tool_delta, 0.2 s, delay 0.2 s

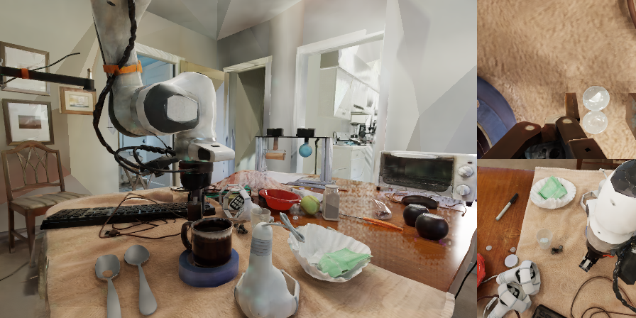R -90 217 516, 1 100 1, -11 0 99, 35. Camera 242, 0 9 100, 100 -2 0

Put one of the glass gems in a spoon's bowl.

R499500515500500500499
